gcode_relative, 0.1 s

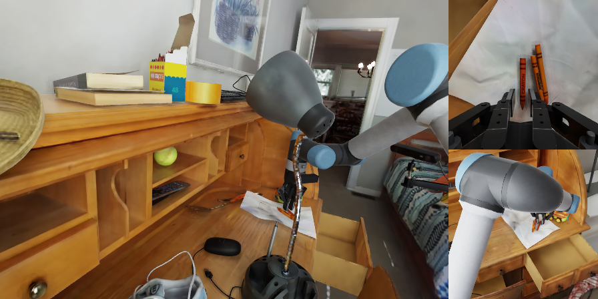R 550 -457 199, 0 0 -100, 68 73 0, 19. Camera 459 477 645, 38 -89 -26, -91 -41 10

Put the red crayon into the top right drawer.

G91 G1 X0.0 Y0.0 Z-0.9 A0.0 B0.0 C0.0 S19.5
